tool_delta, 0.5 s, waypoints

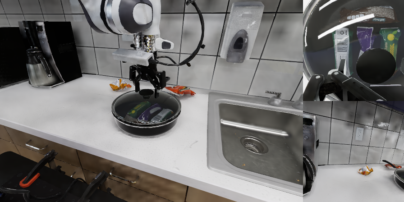R -16 249 520, 0 100 0, -83 0 56, 87. Camera 362, 0 47 88, 100 -1 0

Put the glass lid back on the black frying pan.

R502501425499501500499
